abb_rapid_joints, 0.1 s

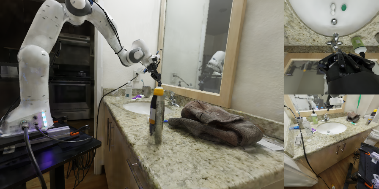R joints -11 22 -14 -112 -2 168 11, 685 -311 170, 48 -30 -82, 54 84 1, 0. Camera -241 -822 242, 80 58 -15, 59 -80 5
MoveAbsJ [-10.7,21.7,-14.1,-112.1,-2.1,168.0,10.8], vmax, fine, tool0;
g_MoveTo 0.1;

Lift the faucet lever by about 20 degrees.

MoveAbsJ [-11.0,22.0,-13.9,-111.7,-2.8,168.1,10.7], vmax, fine, tool0;
